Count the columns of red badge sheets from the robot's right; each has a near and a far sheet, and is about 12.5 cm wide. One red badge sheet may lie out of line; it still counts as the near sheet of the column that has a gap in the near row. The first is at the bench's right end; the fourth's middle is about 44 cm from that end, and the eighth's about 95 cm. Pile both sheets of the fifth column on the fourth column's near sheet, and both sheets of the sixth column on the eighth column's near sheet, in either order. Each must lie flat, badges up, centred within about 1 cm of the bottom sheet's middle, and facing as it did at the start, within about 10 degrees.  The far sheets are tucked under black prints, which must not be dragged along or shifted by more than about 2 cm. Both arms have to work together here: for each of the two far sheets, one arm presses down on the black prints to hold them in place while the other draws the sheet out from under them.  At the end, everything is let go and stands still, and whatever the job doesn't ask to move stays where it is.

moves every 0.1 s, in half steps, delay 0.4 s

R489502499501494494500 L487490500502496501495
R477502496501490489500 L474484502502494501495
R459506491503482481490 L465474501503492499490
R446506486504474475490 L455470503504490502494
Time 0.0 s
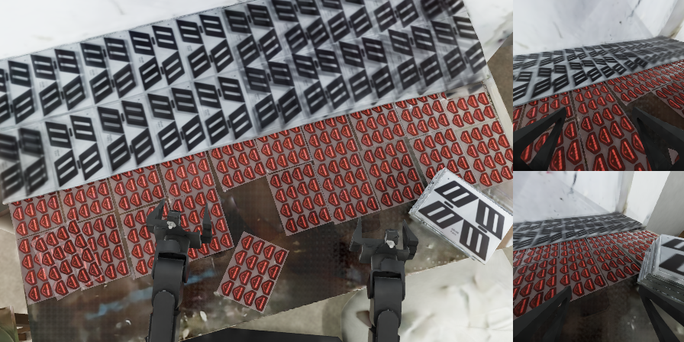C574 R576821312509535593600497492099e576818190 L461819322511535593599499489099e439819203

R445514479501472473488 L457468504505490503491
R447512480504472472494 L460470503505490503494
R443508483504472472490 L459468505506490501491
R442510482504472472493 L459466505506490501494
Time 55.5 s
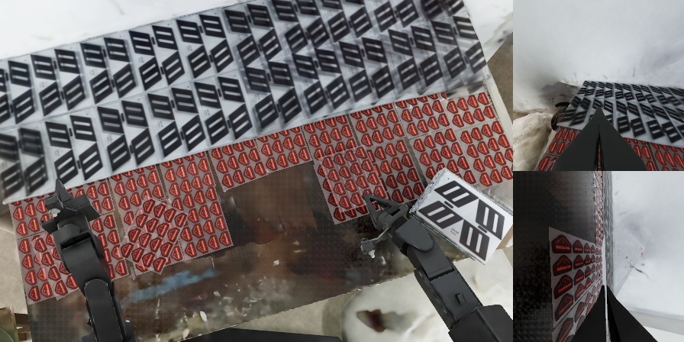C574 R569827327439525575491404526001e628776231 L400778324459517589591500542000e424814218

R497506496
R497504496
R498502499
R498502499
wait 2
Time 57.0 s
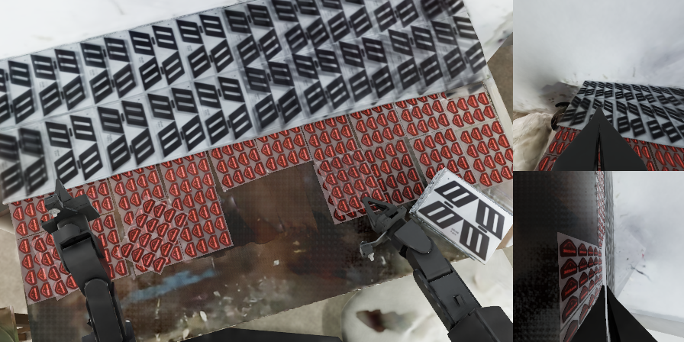C574 R568829325438526574491404526001e628777231 L400778324459517589591500542000e424814218

R499514497484502496509
R500506500482500495514
R500496504482498495507
R500486512485500494510
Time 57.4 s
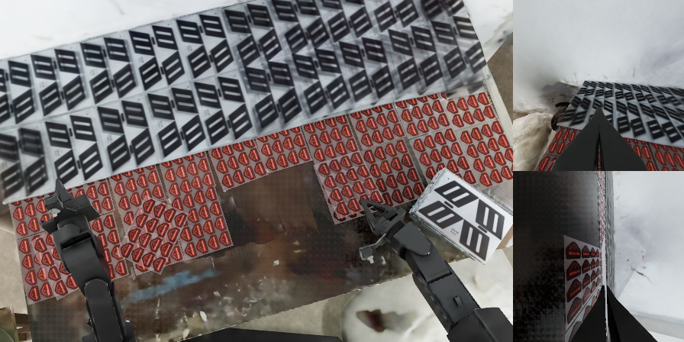C574 R567831325437527573490404527002e627777231 L400778324459517589591500542000e424814218

R500488512487500495507
R501486498494498499500
R507484492
R510484482
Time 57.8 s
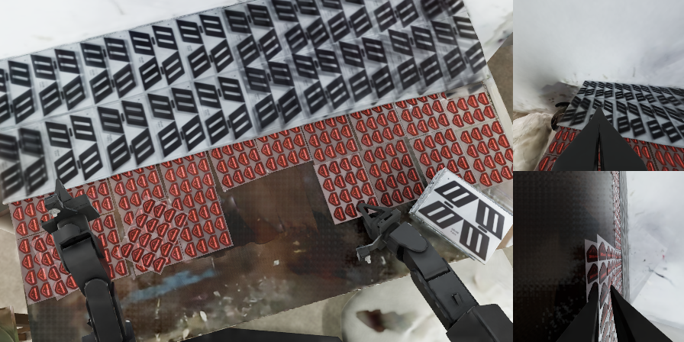C574 R567837323439541568487410542017e627777233 L400778324459517589591500542000e424814218

R520486477
R523494470
R520494468
R516482470
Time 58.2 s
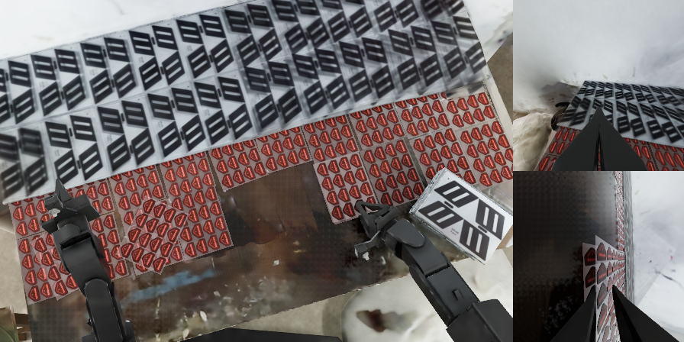C574 R565836323439544565485412546022e628775234 L400778324459517589591500542000e424814218

R516472470
R512446477
R505424482
R500430491
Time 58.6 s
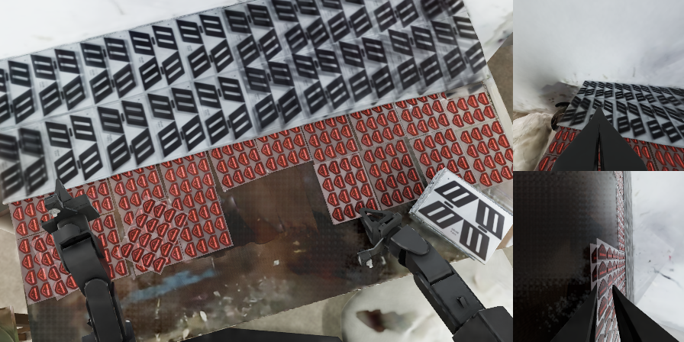C574 R567836318439544565485412546022e630773230 L400778324459517589591500542000e424814218

R476448519506498497500 L511506508497502501500
R456468540506500494500 L523514517496506500500
R437472548506498497500 L530518525494508499500
R415478547504494500495 L543532535489512499500
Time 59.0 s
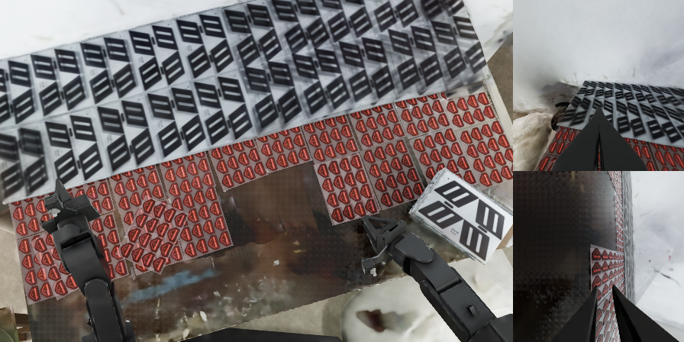C574 R568831313439546564485413548022e634769227 L400778324459517589591500542000e424814218

R424488543504496497495 L551542544488514498500
R437490548503498495500 L557546547486516497500
R445494547501500494500 L555546546485516499500
R442492548503500495500e455522546 L553544545485516499500
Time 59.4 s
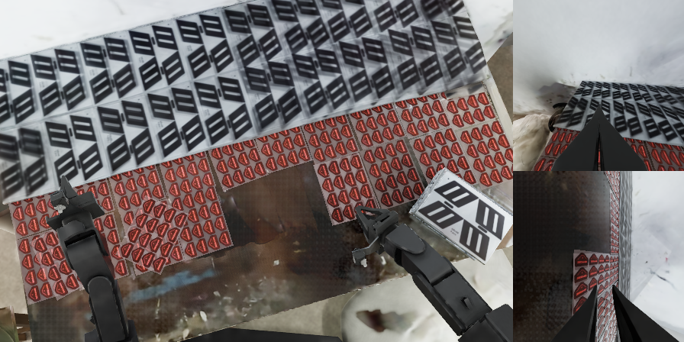C574 R561827319441548565482414547021e631770232 L404778327462518590592501539000e425814220

R440492547503498495500e453522545 L555546546485516499500
R463490534 L537534532489510499500
R468482542505502498495 L537536532489510499500
R465486547505502496495 L544540536488514498500
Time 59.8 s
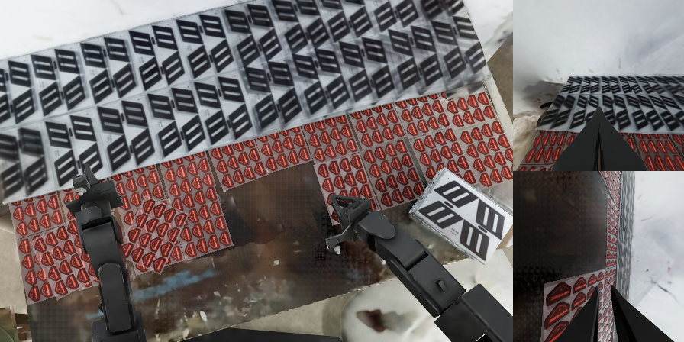C574 R547827326442550564477414546017e623775242 L414785335471526592596503529000e426813224

R445490554503500495500 L557546545486516497500
R454484539 L538534530490510497500
R461490534 L538536530488510498500
R464500537501502494500 L544540536487514500500
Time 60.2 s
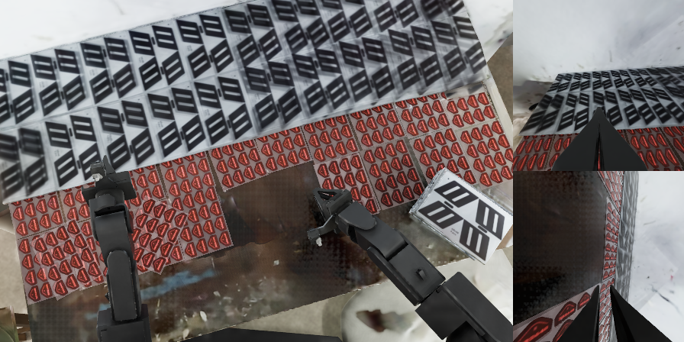C574 R538828331443552564474415546014e616778248 L422790342479532592598504521000e428813229

R450500550500502491500 L558544548486518497500
R451486535 L538534530490510497500
R459486537504500497500 L535538528489510499500
R465498540501500494500 L545542534487514500500
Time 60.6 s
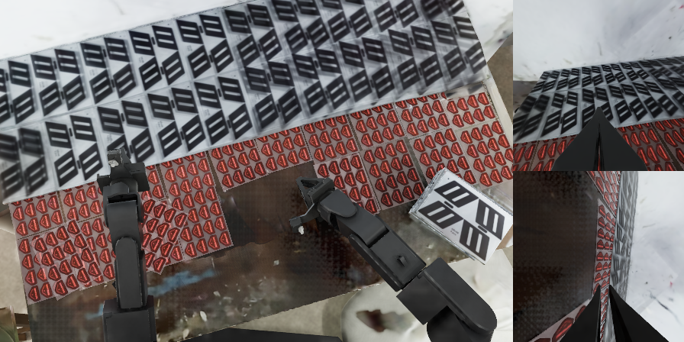C574 R528828338444552564473415545012e608780256 L430796348486538591599505513000e429812234

R455502549500502491500 L557546545485516499500
R456488535 L541532529489510499500
R457488533504500497495 L540538526488510498500
R464498542501502494495 L546544532488514498500
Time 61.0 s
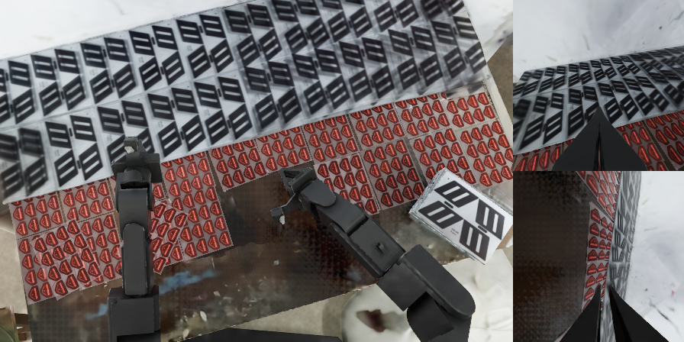C574 R518827343444553563471416545012e599780262 L437801354493543590600504506000e431811239

R453500549501502494500 L558546543486516497500
R458488536 L539534528489510499500
R461492534502500496500 L539536524491506500500
R466500541500500491500 L547542526491508500500
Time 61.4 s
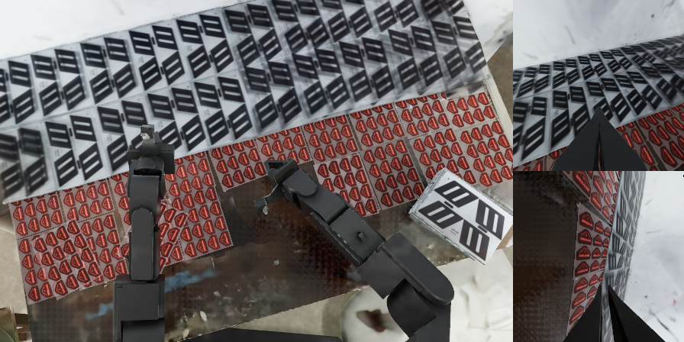C574 R509829350446556563467417545006e588779269 L446807361502550587600503496000e433808246

R453500552500502491500 L566546534489510499500
R458488536 L545532522491506500500
R474502522500500496496 L542534519493504501500
R490520518498502495500 L549538520495502502500
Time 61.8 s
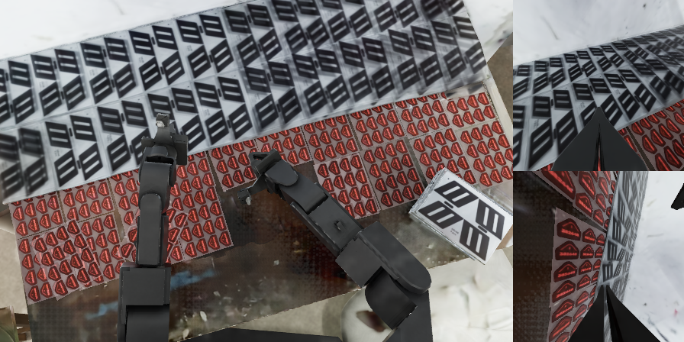C574 R499830355447557563464418545004e576777274 L455812368508554584599502489000e436805253

R496530523496504491500 L569544524493504501500
R491512516498502495500 L553532515496504500500
R493504505499502497500 L544534515
R510510499 L545540518
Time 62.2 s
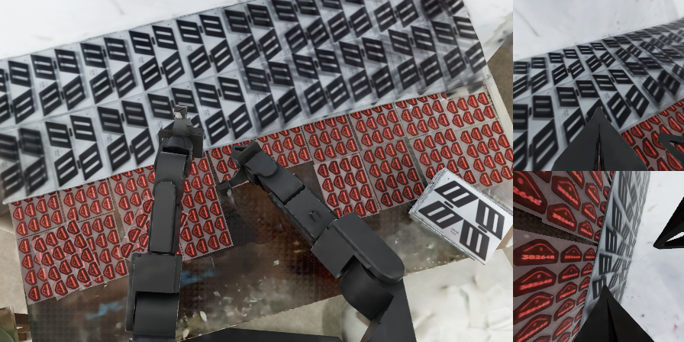C574 R489830360447558562462419544000e564774278 L464817373512556582599501486000e441803259

R517522493496500498500 L565546522495502502500
R520530488 L558558518493504501500
R523534487496502495500 L531568515493502501500
R519528490496502495500 L503562504492500502500
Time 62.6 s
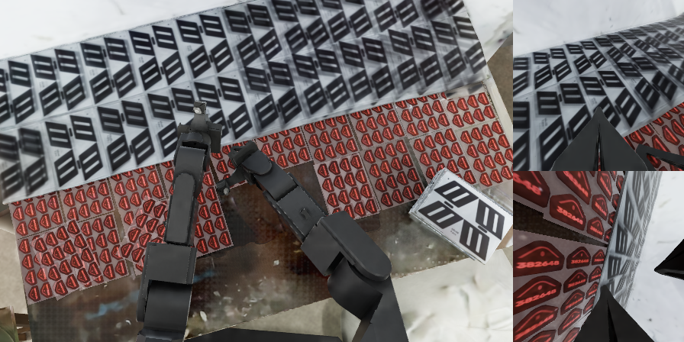C574 R488835361450561561460421546000e558773279 L474821378512556582599500485000e447800263

R516518495 L495558497492500502500
R519514499 L492546502
R518518496496502498500 L491542504
R516516495 L493530501
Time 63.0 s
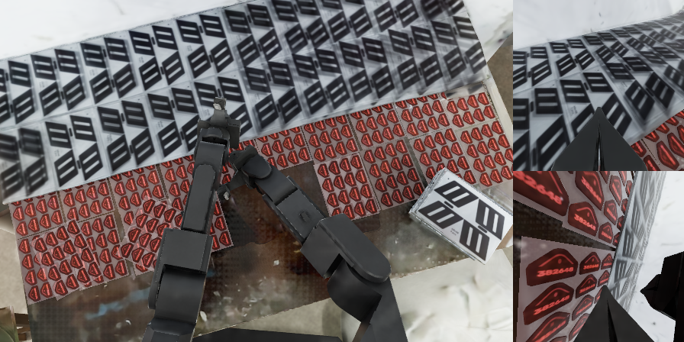C574 R487839358449563559459422547000e558774278 L484828382514556581599499483000e453796269

R517508502 L493528496
R515506501 L493528496
R515506501 L492526498
R515506501 L488522498
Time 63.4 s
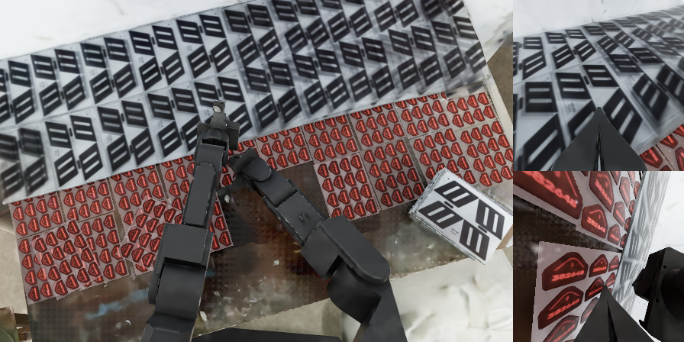C574 R488841357450564558458423548000e558775278 L483835383514557581599499484000e454794271

R513506500 L485518499
R511506501 L480518498
R511506501 L483518498
R512506502 L481518497
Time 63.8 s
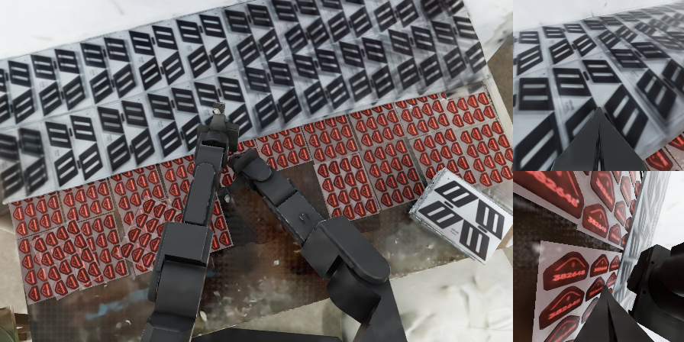C574 R488841357450564558458423548000e558775278 L483838383514558580599499484000e454793272

R511504501 L482518495
R511504501 L482516495
R511504501 L482516495
R509504500 L482516495
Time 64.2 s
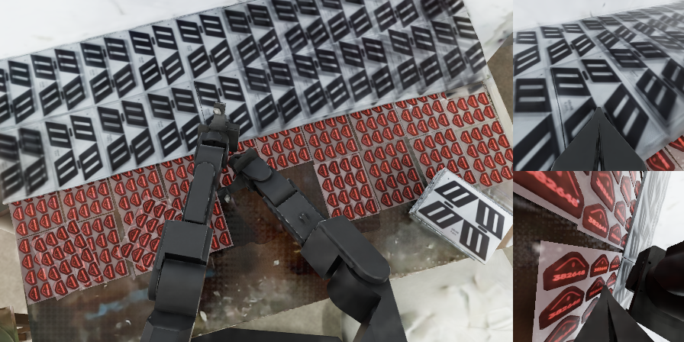C574 R488841357450564558458423548000e558775278 L483839384515557581598499483000e454792273

R509504500 L484514496
R506504501 L487514495
R504504500 L494512494
R504504500 L497512494
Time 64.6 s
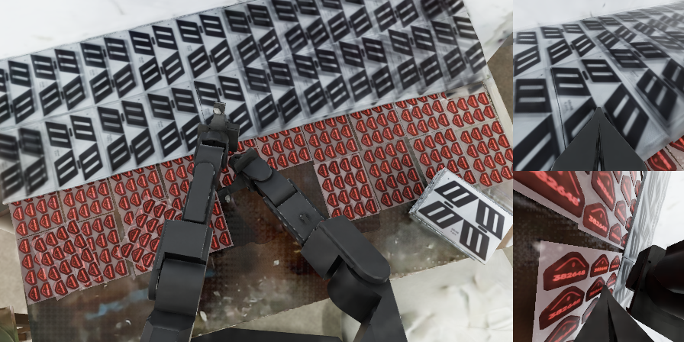C574 R488841357450564558458423548000e558775278 L483839384515557581598499483000e454792273

R504504500 L496510495
R504504500 L496510495
R504504500 L496510495
R507514490 L496508495
